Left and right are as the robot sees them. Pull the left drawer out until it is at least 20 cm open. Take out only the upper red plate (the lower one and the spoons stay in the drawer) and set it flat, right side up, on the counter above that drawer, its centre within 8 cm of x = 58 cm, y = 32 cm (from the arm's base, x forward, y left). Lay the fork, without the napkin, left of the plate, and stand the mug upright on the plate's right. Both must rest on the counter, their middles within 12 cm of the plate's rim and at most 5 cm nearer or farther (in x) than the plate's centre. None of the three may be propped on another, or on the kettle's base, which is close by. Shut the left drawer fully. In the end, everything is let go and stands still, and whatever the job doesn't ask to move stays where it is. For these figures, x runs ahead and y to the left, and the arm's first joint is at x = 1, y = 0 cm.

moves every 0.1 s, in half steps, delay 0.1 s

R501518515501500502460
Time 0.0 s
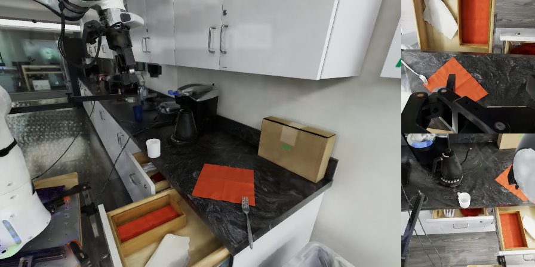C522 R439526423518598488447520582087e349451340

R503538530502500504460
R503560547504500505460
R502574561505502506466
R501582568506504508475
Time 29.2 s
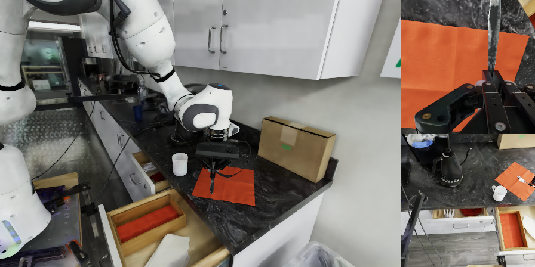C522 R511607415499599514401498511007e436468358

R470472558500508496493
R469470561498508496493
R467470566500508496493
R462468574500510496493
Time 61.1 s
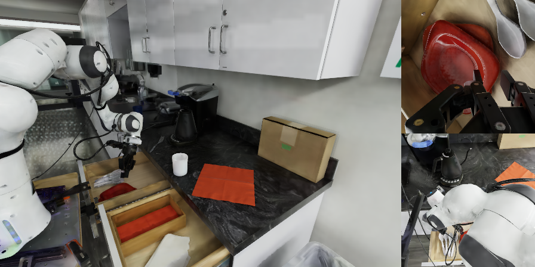C522 R400653472489584447518555582030e390507430

R497500495
R496500495
R496500497
hold
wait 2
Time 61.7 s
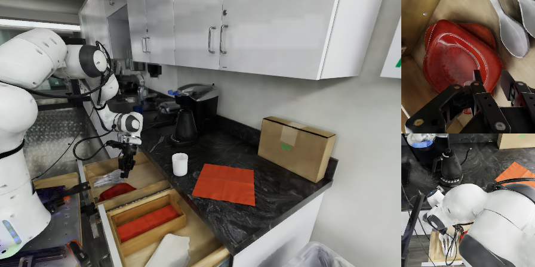C522 R400653471488584446518555582030e390507430

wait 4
R501518502
R501530502
R501536502
R501542502
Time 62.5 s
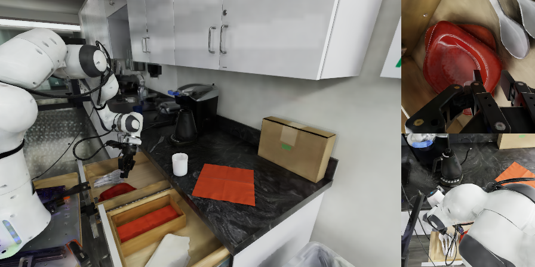C522 R400654471488584446518555582030e390507430

R500544504
R502544508
R501538511
R501538515
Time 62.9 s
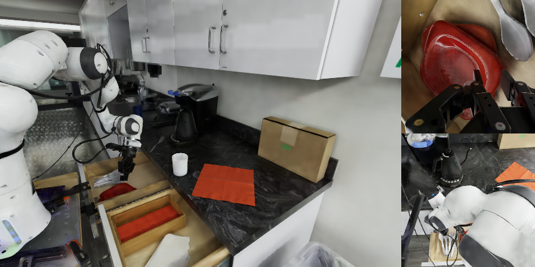C522 R399657470488583446518555581030e390509430

R501538515
R501540515
R501536515
R501532515
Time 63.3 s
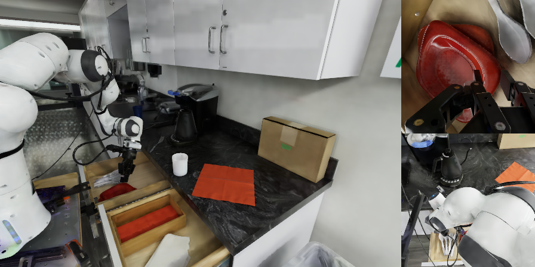C522 R399659470488584446518555581030e390511431

R501526515
R501524515
R501522515
R500520513
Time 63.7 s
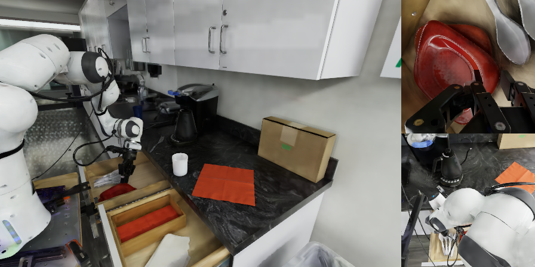C522 R400660470488584446518555582030e390512431

R501520511
R499514507
R500508504
hold
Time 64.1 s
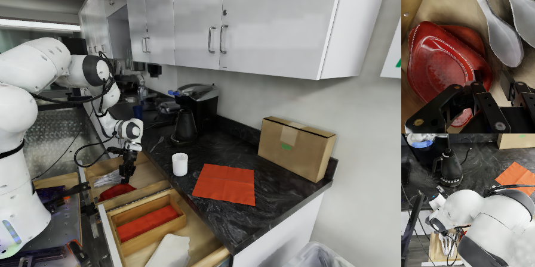C522 R399663472488584447518554582029e390515431

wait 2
R500498496
R500498496
R500498496
R500498496
R499496489
R498496481
R498496481
R495496476
R494494469
R493494468
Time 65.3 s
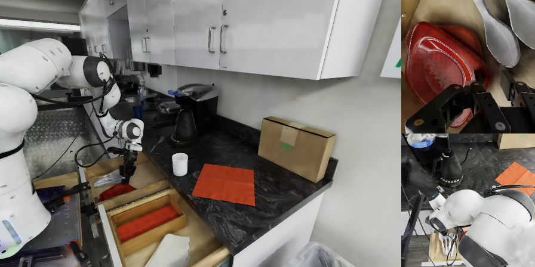C522 R399663472488584447518554582029e391515431

R494494463
R500500500
hold
hold
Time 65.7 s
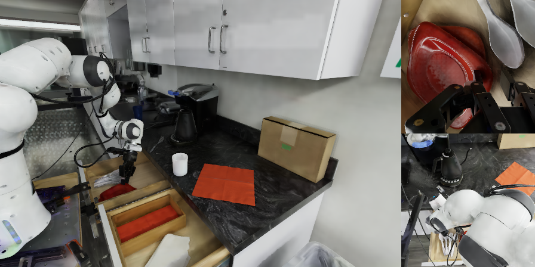C522 R399663471488584447518555582029e391515431

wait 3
R500496500
R502494499
R502494499
R502494499
R500494491
R498494486
R497494479
R497494479
R496494473
R496494469
R495494467
R497494470
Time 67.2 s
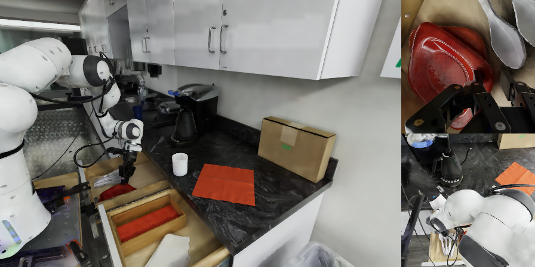C522 R399663470488584447518555582029e391514431

R497494475
R499494479
R498494481
R498494481
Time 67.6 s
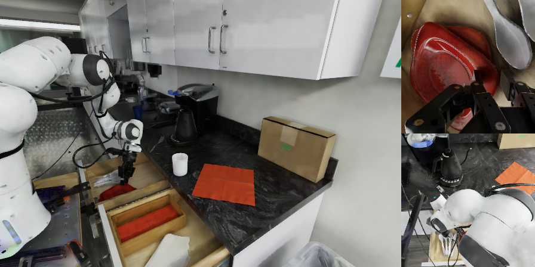C522 R399663469488584447518555582029e391513431

R499494483
R498494487
R499494494
R500494500
